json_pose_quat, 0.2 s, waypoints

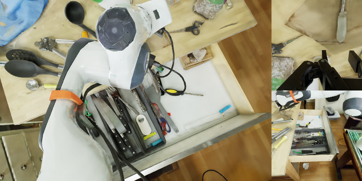R 830 -301 93, 44 -39 -81, 68 74 1, 44. Camera 533 -155 622, 15 -5 -99, -32 -95 0
{"arm": {"position": [0.830, -0.301, 0.093], "rotation": [0.290, 0.347, 0.886, -0.107], "gripper": 0.044}}

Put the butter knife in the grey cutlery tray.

{"arm": {"position": [0.852, -0.293, 0.086], "rotation": [0.287, 0.332, 0.892, -0.108], "gripper": 0.045}}
